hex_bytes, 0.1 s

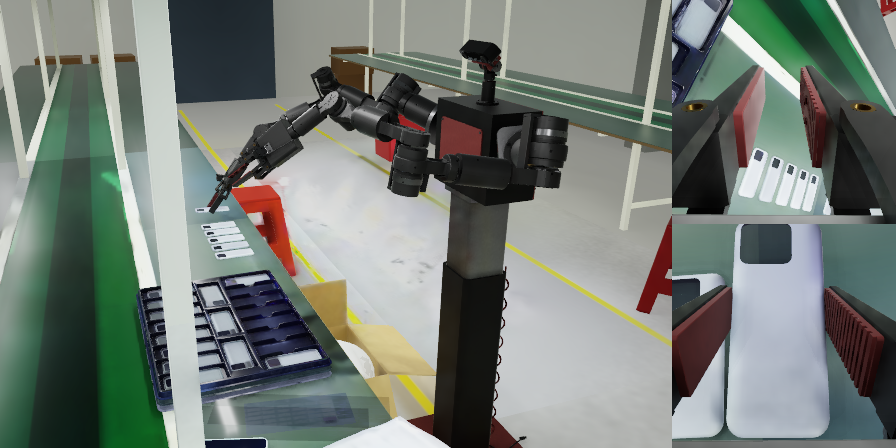R -491 819 2423, -55 80 -23, -30 6 95, 54. L -283 507 1759, -76 63 17, -50 -73 47, 22. Camera 871, 0 34 94, 100 0 0

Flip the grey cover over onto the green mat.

7DD8078077F37EE7E5720800800800800800800B8A
